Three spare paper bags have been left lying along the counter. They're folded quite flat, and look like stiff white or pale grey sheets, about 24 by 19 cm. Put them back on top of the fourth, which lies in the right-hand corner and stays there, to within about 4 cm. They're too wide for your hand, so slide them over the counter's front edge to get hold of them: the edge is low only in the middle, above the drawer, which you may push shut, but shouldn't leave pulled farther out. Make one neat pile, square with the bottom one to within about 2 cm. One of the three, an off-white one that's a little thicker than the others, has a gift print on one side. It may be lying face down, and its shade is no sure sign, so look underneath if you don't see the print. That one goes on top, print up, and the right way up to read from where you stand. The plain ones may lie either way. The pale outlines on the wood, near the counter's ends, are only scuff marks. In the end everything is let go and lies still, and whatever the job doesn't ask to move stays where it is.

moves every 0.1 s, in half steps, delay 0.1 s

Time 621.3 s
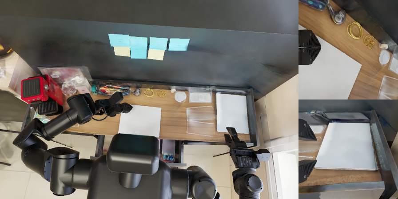C570 R613780308504571570497571429040e584711184 L479794347556580523538500407000e376735286

L546494542501534504500
L545494538500532502500
L538498536499530504500
L525500527499520504500
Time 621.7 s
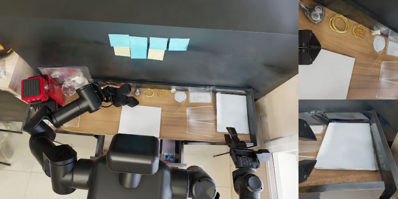C570 R613780308504571570497571429040e584711184 L488793354558581507514499401000e384732299

L515510519500512502500
L509520512500510502500
L508522508500508500500
L508514506500506500500
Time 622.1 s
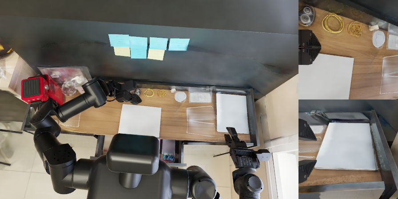C570 R613780308504571570497571429040e584711184 L492795358558582501503500400000e390732305

L501514504
L503512503
L500514502
L500516498
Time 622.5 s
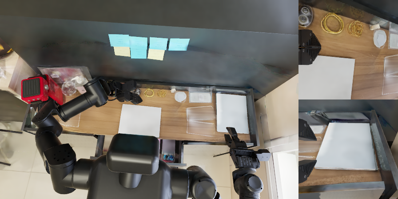C570 R613780308504571570497571429040e584711184 L492798358558582501502500400000e391732306

L500516498
L500510500
L500504500
hold
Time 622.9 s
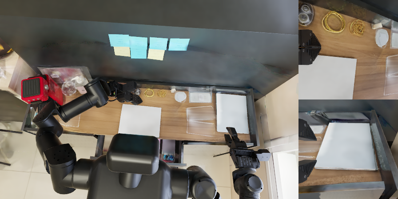C570 R613780308504571570497571429040e584711184 L492800358557582501502499400000e391733305

hold
L500506500
L500512500
L500520498
L500524498
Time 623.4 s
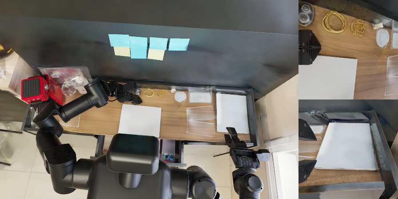C570 R613780308504571570497571429040e584711184 L492801358558582501502500400000e391733305

L499516488
L498508476
L498502466
L496502460
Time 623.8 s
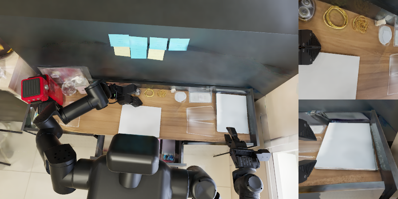C570 R613780308504571570497571429040e584711184 L492803355558582501502500400000e391734303

L497504455
L497504453
L497506455
L498506457
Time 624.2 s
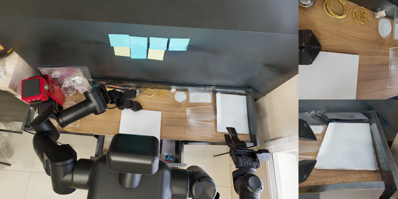C570 R613780308504571570497571429040e584711184 L492803348558582502502501400000e387735300

L496506466
L496504474
L497504488
L499504494
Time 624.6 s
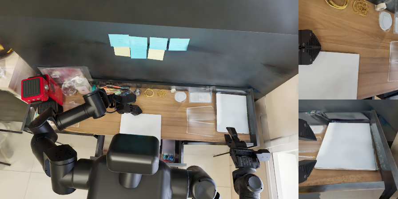C570 R613780308504571570497571429040e584711184 L492803343558582501502500400000e385735298

L497478503
L496452509
L487452499491488498514
L475468482480478495507
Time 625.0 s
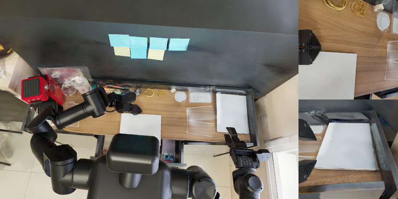C570 R613780308504571570497571429040e584711184 L491798342558582500503498400001e385734298

L463488468474476496507
L461492467474474496500
L462494464474472494500
L460496463474472494500
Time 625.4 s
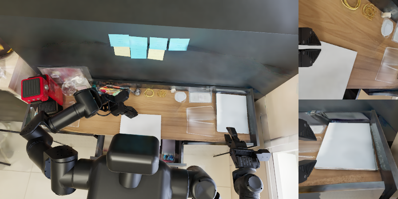C570 R613780308504571570497571429040e584711184 L484794335562578495523476406007e379735290

L460498463474472494507
L460498463474472494506
L458498463472474497508
L458498463472474497505
